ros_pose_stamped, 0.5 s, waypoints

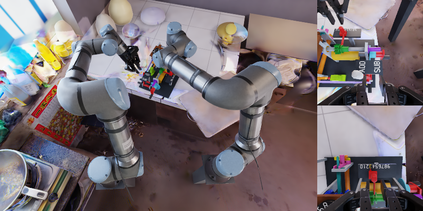R 626 -81 176, 0 0 -100, -89 46 0, 26. L 609 136 188, -20 -46 -87, -89 46 -4, 30. Camera -122 18 1068, 47 0 -89, -4 -100 -2
right_pose: {position: {x: 0.6261, y: -0.0806, z: 0.1762}, orientation: {x: -0.517, y: 0.856, z: 0.001, w: 0.002}}
right_gripper: {position: 0.0265}
left_pose: {position: {x: 0.6093, y: 0.1357, z: 0.1878}, orientation: {x: 0.496, y: -0.829, z: 0.151, w: 0.211}}
left_gripper: {position: 0.0299}

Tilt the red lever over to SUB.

right_pose: {position: {x: 0.6261, y: -0.0805, z: 0.1765}, orientation: {x: -0.518, y: 0.855, z: 0.001, w: 0.003}}
right_gripper: {position: 0.0270}
left_pose: {position: {x: 0.6287, y: 0.1208, z: 0.1798}, orientation: {x: 0.512, y: -0.817, z: 0.088, w: 0.250}}
left_gripper: {position: 0.0295}
